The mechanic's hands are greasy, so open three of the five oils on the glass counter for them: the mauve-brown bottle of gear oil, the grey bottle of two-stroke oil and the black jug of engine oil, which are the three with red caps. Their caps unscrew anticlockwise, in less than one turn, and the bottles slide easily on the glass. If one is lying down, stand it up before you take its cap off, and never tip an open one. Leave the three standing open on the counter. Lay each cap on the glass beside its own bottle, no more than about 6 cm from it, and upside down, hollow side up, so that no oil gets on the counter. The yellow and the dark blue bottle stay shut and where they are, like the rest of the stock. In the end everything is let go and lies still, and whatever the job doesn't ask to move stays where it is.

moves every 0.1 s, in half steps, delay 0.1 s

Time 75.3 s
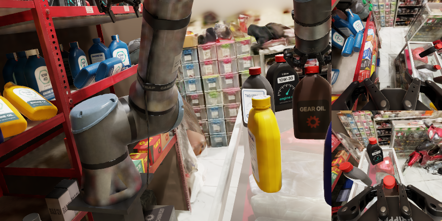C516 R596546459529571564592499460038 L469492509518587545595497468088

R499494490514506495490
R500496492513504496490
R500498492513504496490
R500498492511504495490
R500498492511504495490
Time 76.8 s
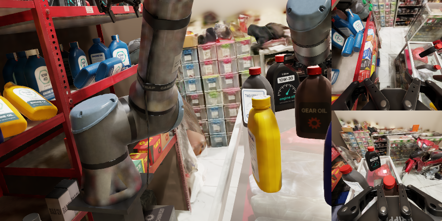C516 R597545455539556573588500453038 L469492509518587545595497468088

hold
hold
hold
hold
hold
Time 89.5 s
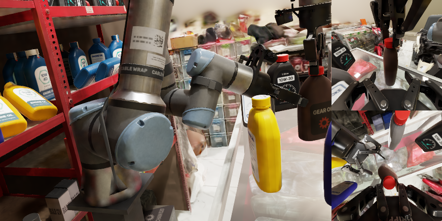C516 R596546452500600500562500579039 L584564449585550517519500402081

R500496503 L525508503
R499494501 L523508503
R499496501 L523508503
L520506503
L520506503
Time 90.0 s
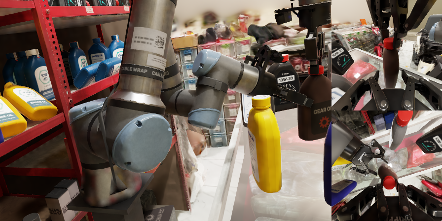C516 R596546452500600500559500581039 L588565450585550517519500402072

L517506503
L516506502
L513506502
L513504502
L510504502
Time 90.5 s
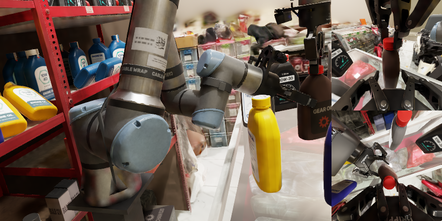C516 R596545452500600500560500580039 L590566450585550517519500402072

L510504502
L510504502
L510504502
L508504500
L508504500
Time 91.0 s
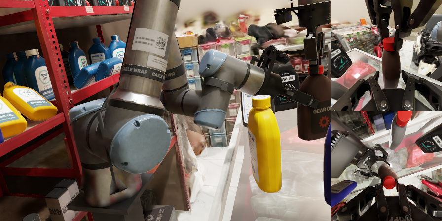C516 R596545452500600500560500580039 L591566451585550517519500402072

L508504500
L508504500
L510504502
L510504502
L507502502
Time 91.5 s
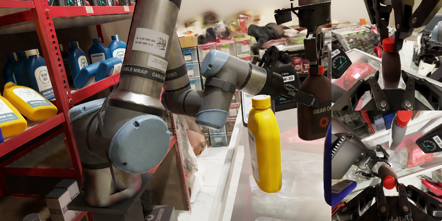C516 R596546452500600500560500580039 L593567451585550517519500402072

L506502500500500500462
L503500500500500500462
L503500500500500500462
hold
L500502500500500500477
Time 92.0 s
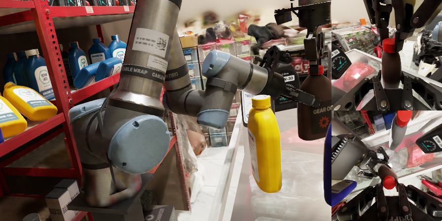C516 R596546452500600500560500580039 L593567451585550517519500402054

L500502500500500500483
L500500500500500500484
L500500500500500500484
R500498500500478500490
R500498500500456500490
R500498500500422500490
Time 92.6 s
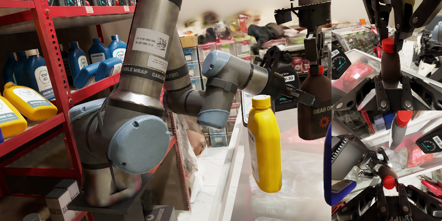C516 R596546452500600500558500582039 L593567451585550516519500402050

R500498500501396501490
R500498500501378501490
R500498500501366501490
R500498500500372500490
R500500500500378500490
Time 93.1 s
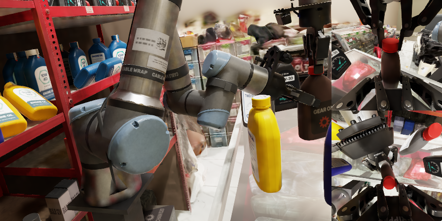C516 R596546452500600500509500600039 L594567451585550516519500402050

R500500500500394500490
R501498501500408500490
R500498503500418500490
R500498503500424500490
R500496503500428500490
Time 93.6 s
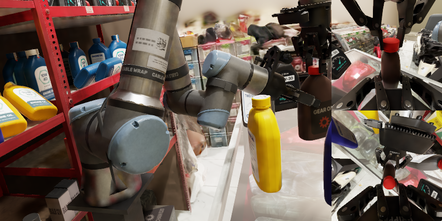C516 R596545452500600500455500589039 L593567451585550516519500402050

R500494500500430500490
R500492500500430500490
R500492500500430500490
R500488500500430500490
R501486501500430500490
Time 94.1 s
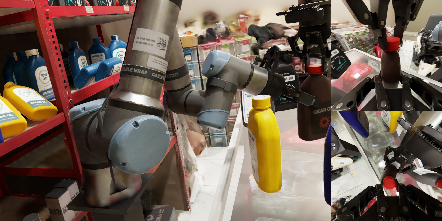C516 R596545452500600500426500567038 L593567451585550516519500402050

R501480501500448500490
R501476501500464500490
R501470501500480500490
R501466501500490500490
R501472501
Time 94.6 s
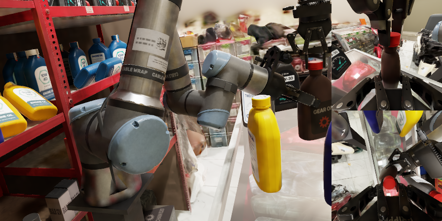C516 R596542452500600499411500546038 L593567451585550516519500402050

R501480501
R501488501
R501492501
R501496501
hold
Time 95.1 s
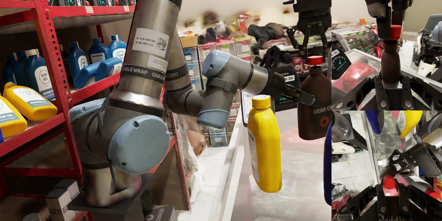C516 R596539452500600499411500545038 L593567451585550516519500402050

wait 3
R497496500500506503490 L500504500
R496488498497514506490 L500508500
R492486497494526511490 L500508500500500500535
R486484497493536515490 L500508500500500500535
R483488497490546518490 L500506500500500500535
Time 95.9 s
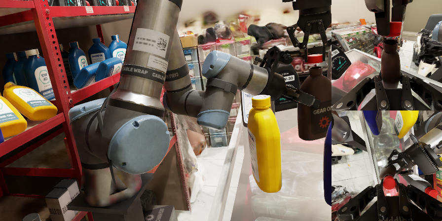C516 R595538452498600499413499549038 L593567451585550517519500402050

R480490497490552521490 L500504500500500500535
R479494495487556524490 L493496498499500501524
R479496495487558524490 L487486498499500501508
R479498495485560525490 L480476497
R479498495485560525490 L477468497
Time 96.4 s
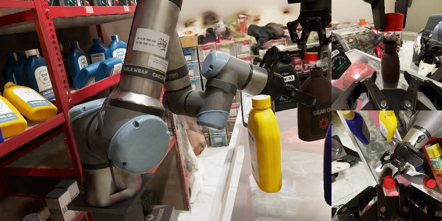C516 R593536451486599495430493571038 L593566451585550517519500402085

R479498495484560524490 L475464497
R478496494481560524490 L473464495
R478496494478558523490 L473462495
R478496494474558522490 L473462495
R479496495473556523490 L473462495
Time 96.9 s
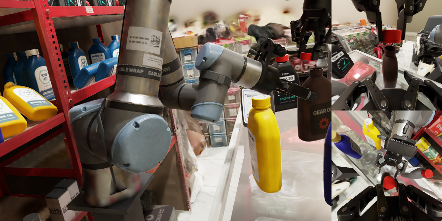C516 R590535451472596494456493590038 L589561450585550516519500402085

R479498495471556522490 L473462495
R479500495470556520490 L472464494501500499500
R479500495470556520490 L472464494
R479498495468556522490 L472464494
R479498495468554522490 L473464495500500497500
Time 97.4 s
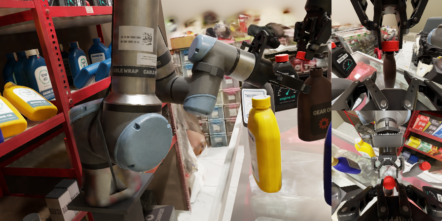C516 R586535450459591490484503599038 L585555449585549517519500402085

R479498495465554522490 L475462494500500497494
R479498492464552520490 L475462494500500497494
R479498492461550520490 L475462494500500497493
R479498492458550520490 L476462495500500497490
R479498495457548519490 L476462495500500494500
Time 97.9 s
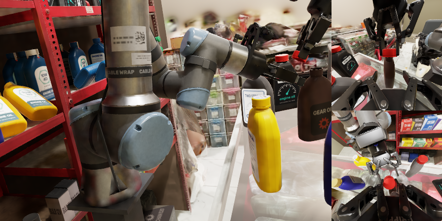C516 R583534450446583488511521597038 L582549448586548517519500402079

R479498495454548519490 L476460495
R479498495454546519490 L477460497
R479498495454546519490 L479460495500500497500
R485498495464534515490 L483470497
R485498495466532513490 L486472497500500497500
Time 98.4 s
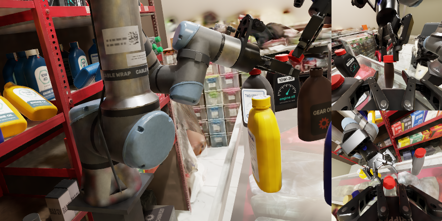C516 R580533449435574485531543585038 L578543448587545517519500402075

R486498497467530512490 L486472497
R487500495471528511490 L489476497
R487500495470526512490 L489476497500500497500
R487500495469524511490 L490476498
R489500497470524509490 L490476498
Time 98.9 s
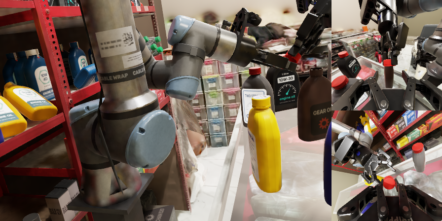C516 R578533449428568485540558571038 L577538447588544517519500402075

R489500497474520508490 L492480500
R490500498474518508490 L493482498499500499494
R492500497477516508490 L493484498499500499494
R492500497477514508490 L493484498500500497494
R492502497479512507490 L493486498
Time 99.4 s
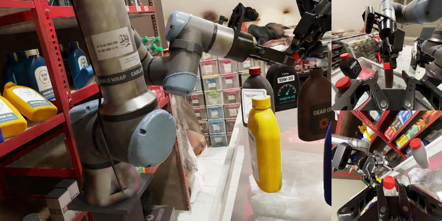C516 R577532448423562484544569558038 L575535447589543517519500402072

R492502497479512507490 L493486498
R493502498483510505490 L496490498
R492500497479512507490 L496494498
R492500497476514506490 L497498500
R492500497472516508490
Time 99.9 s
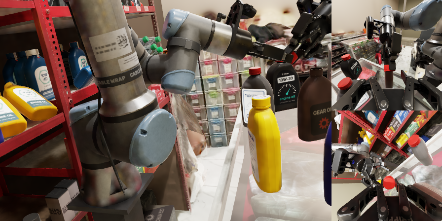C516 R575532448420558483544576548038 L575533447589542517519500402069

R492500497474514508490
R492500497474514508490
R492500497476514506490
R492500497476514506490
R492500497476514506490
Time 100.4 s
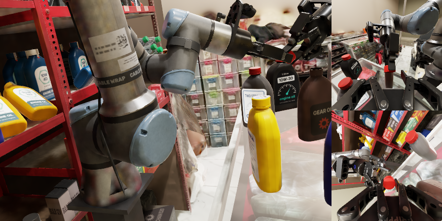C516 R574532448417552482545583534038 L574533447589542517519500402069

R492500497476514506490
R492500497476514506490
R492500497476514506490
R492500497476514506490
R490500498476514506490
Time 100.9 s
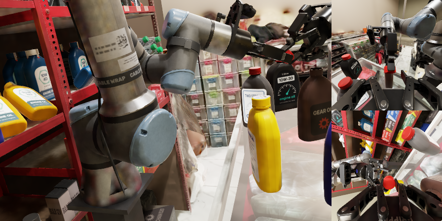C516 R573531448414547482544588520038 L574533447589542517519500402069

R492500497477512508490
R493502498483508505490 L500498500500500500460
R496502498490506504490 L500498500500500500460
R499502499494502503490 L500498500500500500460
hold
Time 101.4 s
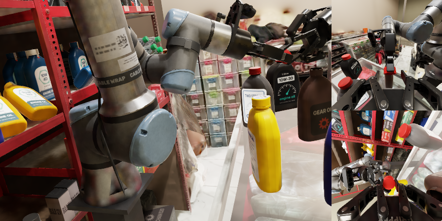C516 R572531447411543483542590510038 L574533447589542517519500402061

L500498500500500500471
L501498499500500500486
L501498499500500500487
L501498499500500500487
hold
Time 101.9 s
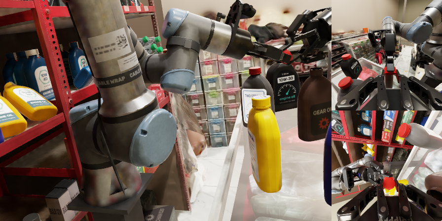C516 R572531447411542482541591509038 L574533447589543517519500402038

hold
R499502499499500499526
R499500499499500499526
R499500499499500499526
R500500500500500500526
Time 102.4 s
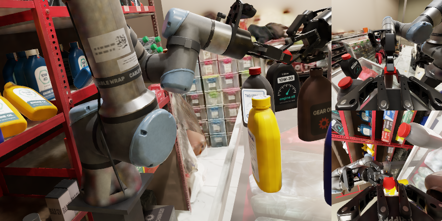C516 R572531447411542482541591508044 L574533447589543517519500402038

R499500501501500499516
hold
R508496503 L490496498
R517490503 L480492497
R525486506 L476498495490494498490
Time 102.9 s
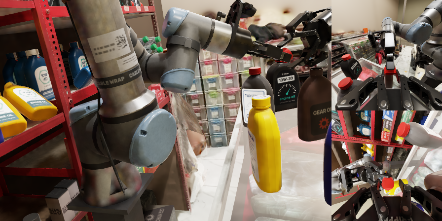C516 R572532447411543482542590508064 L574532447589542517519500402038

R532482508 L476504495482490498490
R535480508 L479512495473486498490
R538480508 L483516497468484498490
R538480508 L487522495460480496490
R538480508 L492526497458478496490
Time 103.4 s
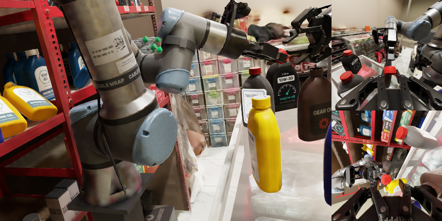C516 R577530448412543482542590508064 L571532446589543518524491403038

R528484506 L494532497451474494490
R520488503 L499536499446472496490
R511490503 L500540497442472494490
R507494502 L503542497442470494490
R504494502 L503542497439470494490
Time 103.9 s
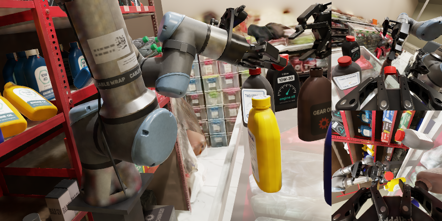C516 R580528449411543482542590508064 L571537446588545518535466413038

R501496501 L504542496439470494490
L506544497439468494490
L506544497442468494490
L506544497442468494490
L503544497442468494490
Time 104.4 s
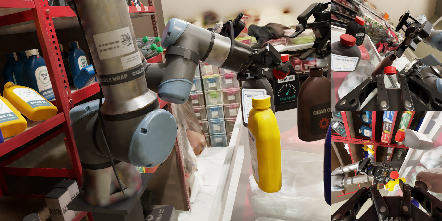C516 R581527449411543482542590508064 L571543445586548517546440434038

L503544497442466494490
L503542497442466494490
L504542496441466496490
L504542496441466496490
L506544497442466494490
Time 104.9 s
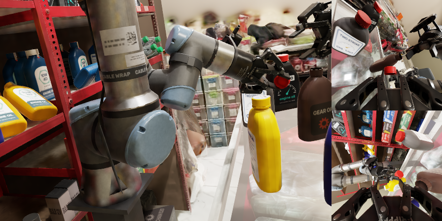C516 R581527449411543482542590508064 L572549445585550517553423464038

L506542497442466494490
L504542499442464494490
L504542499442464494490
L504542499442464494490
L504542499442464494490
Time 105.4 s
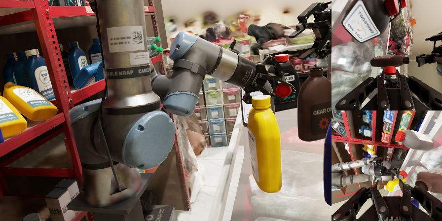C516 R581527449411543482542590508064 L573555444583553517554416499038

L506542497445464494490
L506542497445464494490
L506542497445462494490
L506542497445462494490
L504542499444462496490
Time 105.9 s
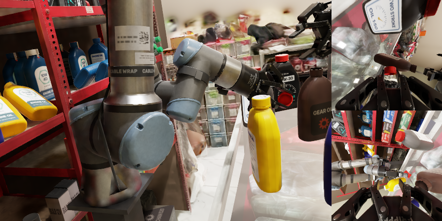C516 R581527449411543482542590508064 L574561444582555517548419533038

L504542499444462496490
L504542499444462496490
L504542499445462494490
L506542497445462494490
L506542497445460494490
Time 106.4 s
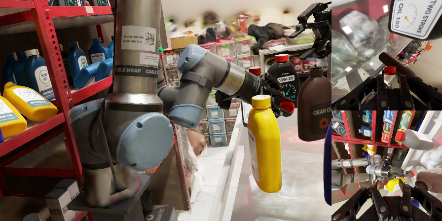C516 R581527449411543482542590508064 L575567444580558516536432564038

L506542497446460496490
L504542499446460496490
L504542499446460496490
L504542499446460496490
L504542499446458496490
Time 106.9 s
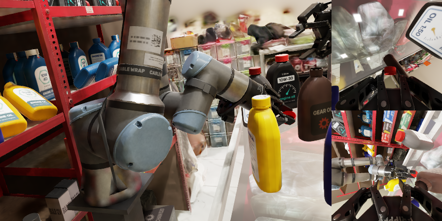C516 R581527449411543482542590508064 L575573443578560516519453586038

L506542497448458494490
L504532499460468496490
L504532499463472496490
L501530499468474498490
L501528499470478498490
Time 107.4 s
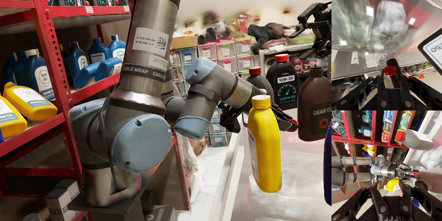C516 R581527449411543482542590508064 L576579443577562516500475597038

L501528499473480498490
L501526499476482498490
L501526499479484498490
L501522499483486500490
L501522499486488500490
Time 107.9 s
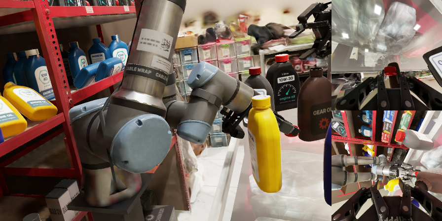C516 R581527449411543482542590508064 L576583443576563515490489599038

L500520500489490500490
L500520500492492500490
L500518500494494500490
L500516500494496500490
L500514500
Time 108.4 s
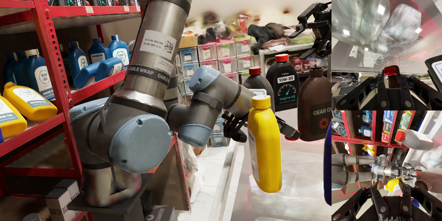C516 R581527449411543482542590508064 L577585443576564515485494599038

L500514500494496500490
L500512500
L500512500
L500510500
L500510500497498500490
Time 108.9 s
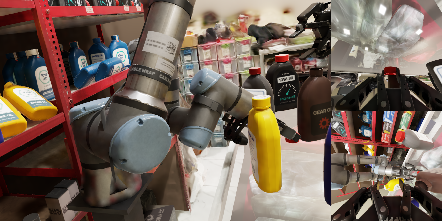C516 R581527449411543482542590508064 L577587443575564515483497599038

L500510500
L500510500497498500490
L500510500497496500490
L500510500
L500510500496496501490
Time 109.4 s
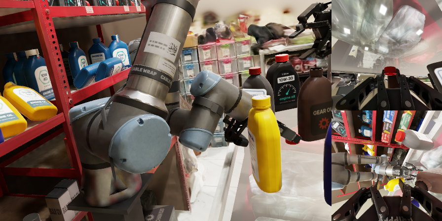C516 R581527449411543482542590508064 L577588443575564515482498598038

L499510501
L499510501
L499508501
L499508501
L500506500
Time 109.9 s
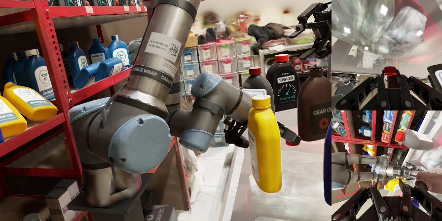C516 R581527449411543482542590508064 L577589443575564515481499598038

L500504500
hold
hold
hold
L499500499499500499519
L499500499499500499519
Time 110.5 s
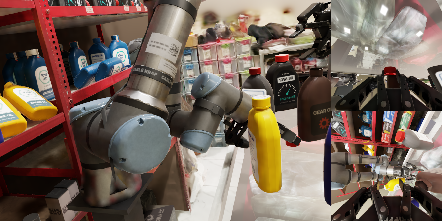C516 R581527449411543482542590508064 L577590443575565515481499598038

L500500500499500499519
L499498501500500500519
L499498501500500500510
hold
R500500503499502499500 L493488498
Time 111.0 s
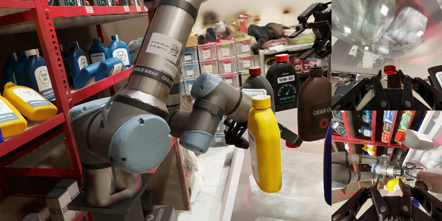C516 R581527449411543482542590508064 L577590443575564515481500598057

R498502507497502494500 L487478498
R496504510497502491500 L480470497
R495504513497502489500 L477466497
R494504514499502487500 L477464499497500500500
R494504514499504487500 L477464499
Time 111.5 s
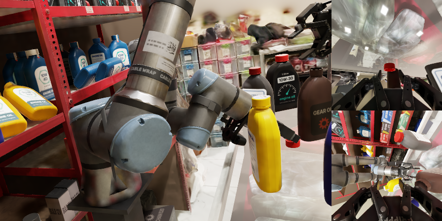C516 R580527450412545483545589507064 L575587443575564515481500598057

R493504515499504487500 L479464504493496498500
R493504515499504487500 L479464507492496500500
R493502515499502487500 L481464512487494498500
R493502515499502487500 L481464515484492498500
R493502515499502487500 L484466521480490499500
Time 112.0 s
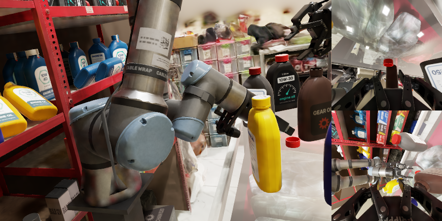C516 R579528452415551484551586505064 L571581443575565513479504598057

R493504515498502486500 L485466525477490499500
R493504515498504486500 L488466528475488499500
R494504514497504489500 L489468529475488499500
R494504514497504489500 L489468532473488498500
R494504514497504489500 L489468532473488498500
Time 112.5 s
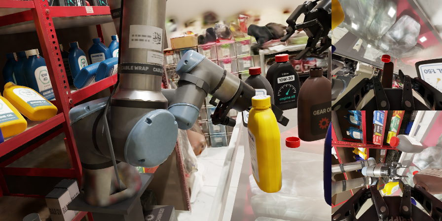C516 R578529454419556485557582503064 L569576447575566510474515595057

R494504514499502487500 L489466535472488496500
R494504514499502487500 L491468534472488496500
R494506514498502486500 L491466534470488498506
R493506515498504486500 L491466534470488498506
R493504515498504486500 L491466537470486498506
